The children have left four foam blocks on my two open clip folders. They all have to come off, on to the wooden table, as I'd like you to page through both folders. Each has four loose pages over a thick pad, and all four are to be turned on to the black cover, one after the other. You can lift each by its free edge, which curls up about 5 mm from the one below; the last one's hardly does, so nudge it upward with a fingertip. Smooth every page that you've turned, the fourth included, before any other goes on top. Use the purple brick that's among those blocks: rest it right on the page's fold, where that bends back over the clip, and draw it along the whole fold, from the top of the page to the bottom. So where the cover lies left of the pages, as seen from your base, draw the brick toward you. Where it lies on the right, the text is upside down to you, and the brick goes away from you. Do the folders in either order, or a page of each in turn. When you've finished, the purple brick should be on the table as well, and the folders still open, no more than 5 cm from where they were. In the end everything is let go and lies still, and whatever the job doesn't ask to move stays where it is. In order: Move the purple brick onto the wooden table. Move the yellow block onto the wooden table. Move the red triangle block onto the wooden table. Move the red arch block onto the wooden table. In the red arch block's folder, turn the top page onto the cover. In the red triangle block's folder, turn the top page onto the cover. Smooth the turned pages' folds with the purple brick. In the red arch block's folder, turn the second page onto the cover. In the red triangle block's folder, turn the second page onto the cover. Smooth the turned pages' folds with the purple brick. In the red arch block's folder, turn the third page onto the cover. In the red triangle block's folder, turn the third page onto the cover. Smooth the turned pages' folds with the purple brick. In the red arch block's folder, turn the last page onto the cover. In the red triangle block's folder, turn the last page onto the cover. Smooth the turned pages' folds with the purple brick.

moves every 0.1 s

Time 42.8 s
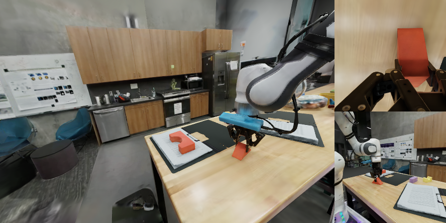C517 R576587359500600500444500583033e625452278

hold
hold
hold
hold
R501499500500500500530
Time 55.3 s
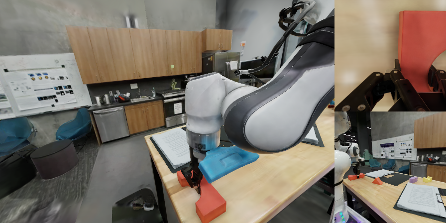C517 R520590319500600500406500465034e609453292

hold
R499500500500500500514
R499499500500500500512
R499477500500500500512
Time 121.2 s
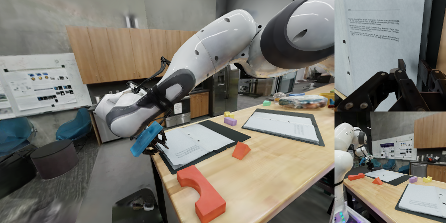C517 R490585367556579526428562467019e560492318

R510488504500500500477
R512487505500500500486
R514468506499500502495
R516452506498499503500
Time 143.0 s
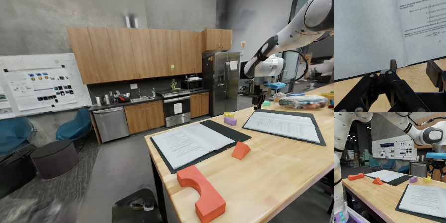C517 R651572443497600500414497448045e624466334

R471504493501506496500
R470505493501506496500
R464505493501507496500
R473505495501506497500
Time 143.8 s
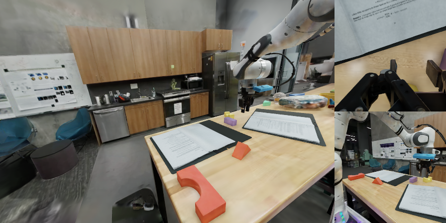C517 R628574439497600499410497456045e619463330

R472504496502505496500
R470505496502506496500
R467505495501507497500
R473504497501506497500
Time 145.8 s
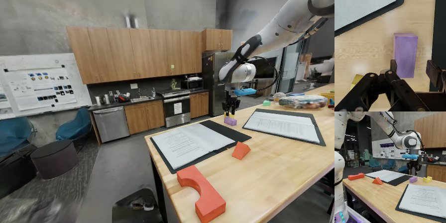C517 R602576436499600499406498466045e614463328

R505502502502501498500
R503502501
R502501500
hold
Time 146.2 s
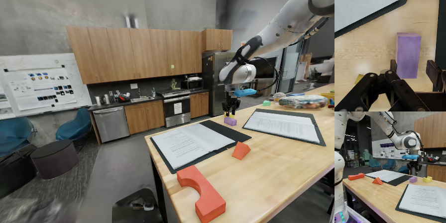C517 R603577436500600501406500467045e614463328

hold
hold
R500509500500500500518
R499517500500500500518
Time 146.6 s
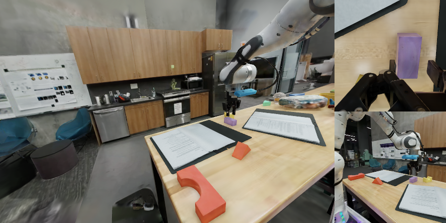C517 R603577436500600501406500467052e614463328

R499522500499500500515
R499519501499500500507
R499519503
R499518504
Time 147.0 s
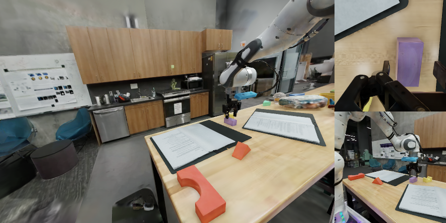C517 R603581435500600501406500467063e614463328

R499517505
R499516505
R498516505
R498516505
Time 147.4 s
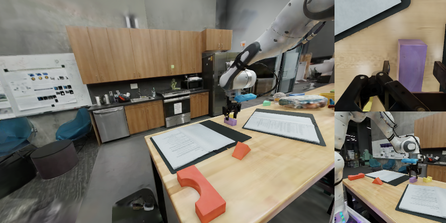C517 R603584435501600501406501467063e613464330

R498516504
R498513504
R497510504
R497507505
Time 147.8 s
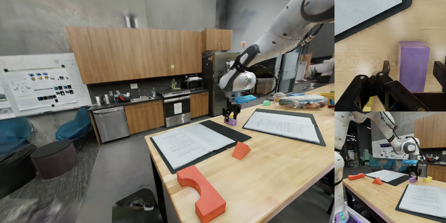C517 R603586435501600501406501467063e613465331

R497506505
R497506505
R497506505
R498505505
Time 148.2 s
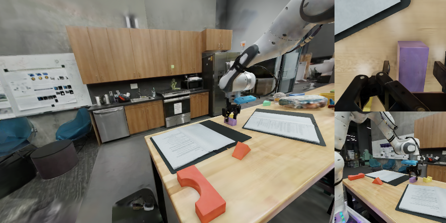C517 R603587435500600500405500468063e613465331

R499504505
R500501505
R500500504
R501499502
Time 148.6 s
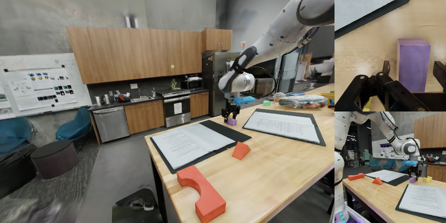C517 R602588436500600500405500468063e612466332

hold
hold
hold
hold
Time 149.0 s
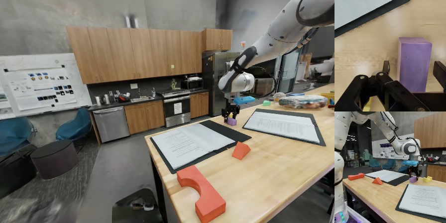C517 R603588437500600501406500467063e612466332

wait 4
R499499498
R499499498500499500460
R499499498500499500460
R499499498500499500460
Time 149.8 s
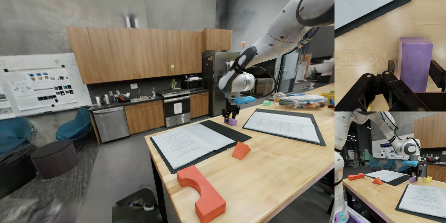C517 R603588437500600501406500466047e612466332

R499498498500500500460
R501476497500500500460
R503454497500500500466
R516451492500498500468
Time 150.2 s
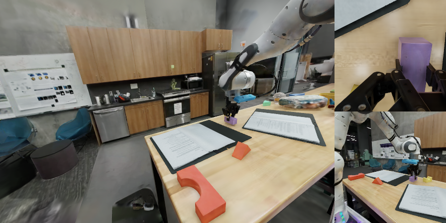C517 R603583436499600500406499466031e613464330

R530457488500496499469
R539470483500495498469
R546486479500495498490
R548496477500494498490
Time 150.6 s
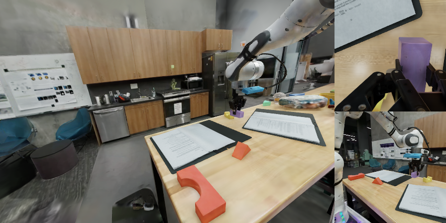C517 R613573433499600500407499462031e618460324

R549501475500494499490
R534501481501495499490
R534500482502495499490
R535500483503494498490
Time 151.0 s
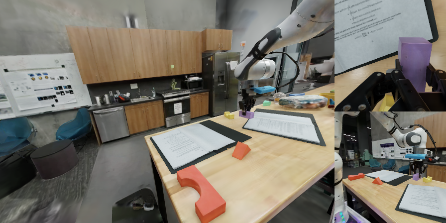C517 R625574427498600498409498458031e621459321

R542500482503494498490
R533500487503495498490
R535499487503495499490
R537499486504495498490
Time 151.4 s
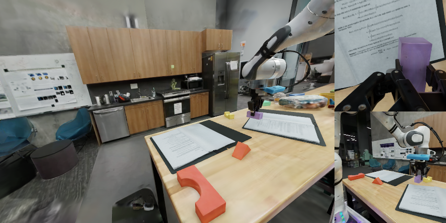C517 R635574423498600497411497454031e624457318

R543500484504494498490
R534500488503495498490
R535499487503495498490
R537499486503495498490
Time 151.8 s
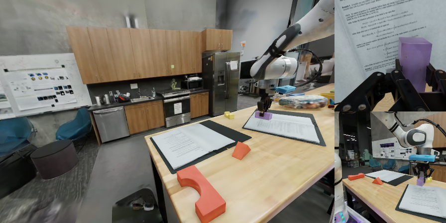C517 R645575419498600497413497450031e626456315

R542500484504494498490
R534500488504495498490
R535500487504495498490
R537499486503494498490
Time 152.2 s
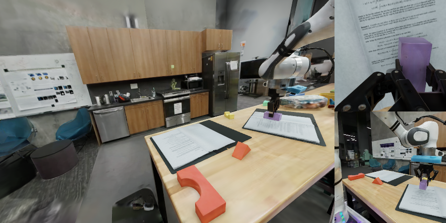C517 R656575414498600498416497446031e629456314

R543499485503494498490
R534499489503495498490
R536499488503495498490
R537499487503495498490
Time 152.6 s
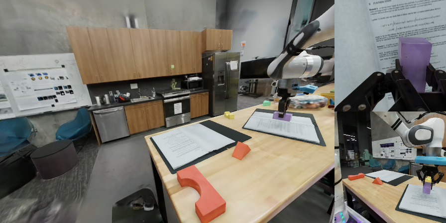C517 R666575410498600498419497442031e631456312

R542500485503494498490
R533500489503496497490
R535500488503495497490
R537500488503495498490
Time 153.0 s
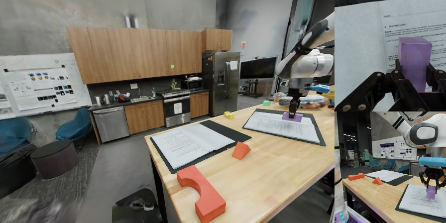C517 R676576405498600498421497438031e632456312

R543500486503494498490
R535500489503496498490
R536501490503496498490
R537502491503495498490
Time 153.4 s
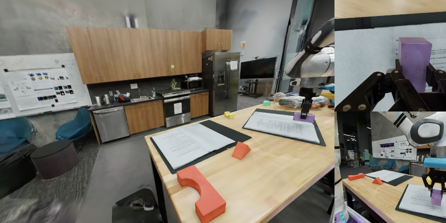C517 R687576400498600498424497435031e634456311

R539502491503495498490
R535503493503496498490
R530509497503497498490
R525513500502497497490
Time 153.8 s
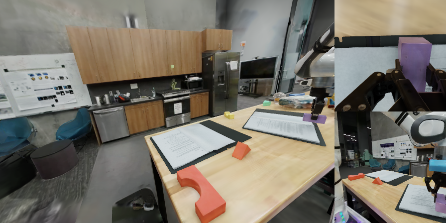C517 R695576396497600499427497432031e636456311

R521516502502498497490
R519517503502498497490
R516513504502499497490
R513512505502500497490
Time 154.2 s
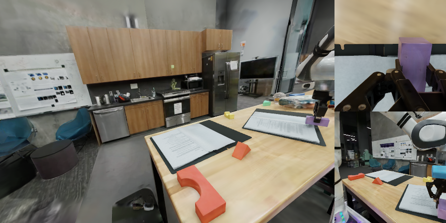C517 R698580395498600499429497430031e636457314

R511510505502500498490
R509511506
R509511506502500498490
R510512505502500497490
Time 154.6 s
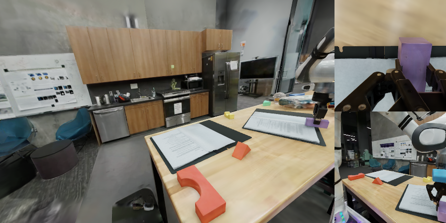C517 R698583395497600499429497430031e636457316

R509510505502500497490
R509508505502500497490
R508506505502500497490
R508506505502500497490
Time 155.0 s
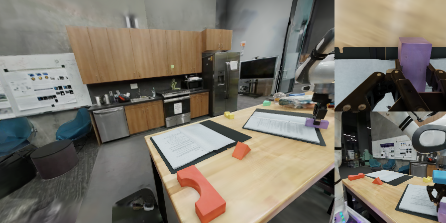C517 R699583395498600499429497430031e636458317

R508506505502501498490
R508506504502501498490
R507506503
R505506502
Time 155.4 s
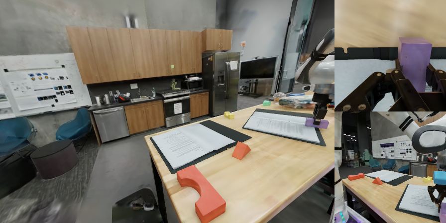C517 R700584396499600501428499430031e636458317

R503506501
R502505500
R502505500
R502505500
R502505500
R502505500
R502505500
R502505500
R502505500
R502505500
R502505500
R491505510
R481505521
R471505530
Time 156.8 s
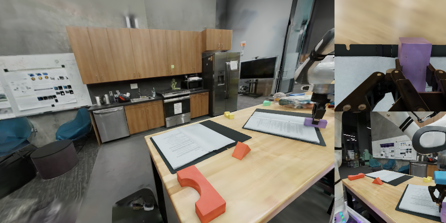C517 R699583399499600502429501429031e636458318

R462506537
R458507539
R456507539498502500490
R457507538498503500490
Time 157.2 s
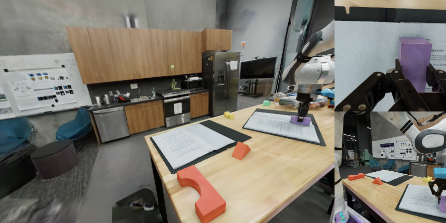C517 R689583410500600503430502428031e634459321

R457507537497503500490
R458507536497503501490
R457507535497503501490
R457507535496504501490
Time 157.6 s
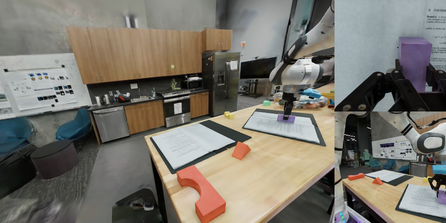C517 R679583420501600504431503428031e631461326

R456507535496504501490
R456507535496503501490
R456507535496503501490
R457507535496503501490
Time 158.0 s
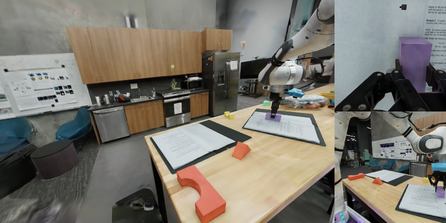C517 R669583431500600504431503428031e629464331

R457507535496504501490
R458507534496504501490
R458506534496504500490
R461506531496503500490
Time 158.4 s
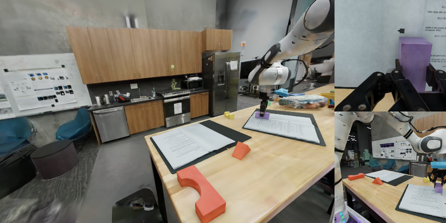C517 R659583441500600504430502428031e626467336

R464506528496503500490
R467506526496503500490
R468506525496503500490
R471485514497504500490
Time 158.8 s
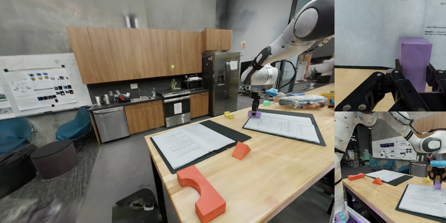C517 R651583449500600503431502428031e624471340

R473463504497504500490
R468462488497505500490
R465464476497506500490
R463469465497507499490
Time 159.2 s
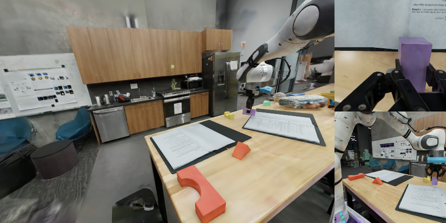C517 R642578449499600502429501430031e622469339

R471477465497506499490
R470482460498505499490
R469485458498506499490
R465487456499506498490
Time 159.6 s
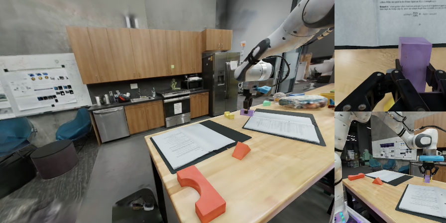C517 R633577442498600500427499432031e620465332

R471487463500505498490
R469487463501505498490
R469487462501506499490
R466487459501506499490
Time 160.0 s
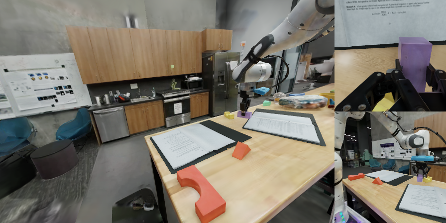C517 R624577433499600500424499434031e619461326

R472487465501505499490
R471487464501505498490
R470487464501506498490
R466488461501506498490
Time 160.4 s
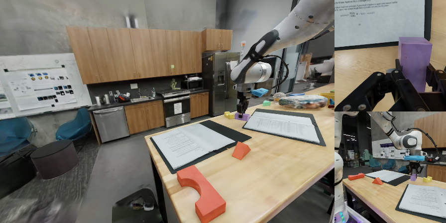C517 R614577426499600499422499437031e619458320

R473488467501505499490
R472488466501505499490
R472488465501505499490
R469489462501506498490
